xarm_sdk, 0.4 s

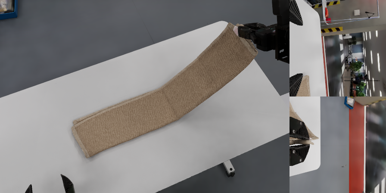R 611 -484 310, 80 0 -60, 0 -100 0, 10. L 442 289 120, 99 -3 -10, -4 -100 -6, 95. Camera 158 55 1064, 41 -16 -90, -38 -93 0
right.set_servo_cartesian([611.4, -483.5, 309.9, 180.0, -53.4, -0.1])
right.set_gripper_position(86)
left.set_servo_cartesian([441.7, 289.2, 119.7, -146.7, -83.3, -35.5])
left.set_gripper_position(850)

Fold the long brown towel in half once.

right.set_servo_cartesian([608.9, -466.2, 406.0, 179.6, -54.3, -0.1])
right.set_gripper_position(0)
